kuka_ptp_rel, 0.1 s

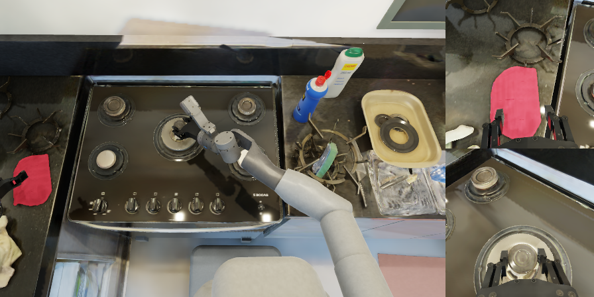R joints 59 -1 -71 -60 65 31 -12, 575 220 60, 55 64 -53, 72 -69 -9, 43. L joints -49 113 68 -87 -102 33 -6, 355 693 144, 63 23 -74, 34 -94 0, 60. Camera 119 70 982, 37 0 -93, 1 -100 0

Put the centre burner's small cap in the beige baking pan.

R: GRIP(0.0)
L: GRIP(59.8)
